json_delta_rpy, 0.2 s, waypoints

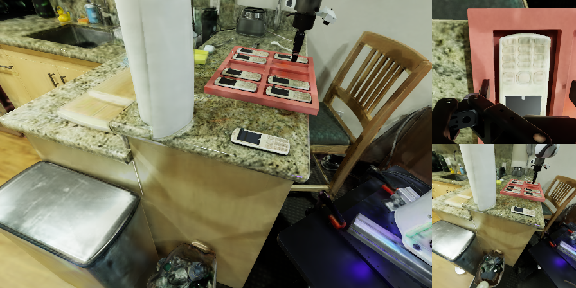R 670 -114 28, 0 -3 -100, -69 72 -2, 88. Camera 31 608 335, 64 -38 -66, -46 -88 6

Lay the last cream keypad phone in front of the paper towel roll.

{"arm": {"position": {"x": 10.7, "y": 5.5, "z": 0.0}, "rotation": {"roll": 1.2, "pitch": 0.0, "yaw": 1.5}, "grip": 0.99}}
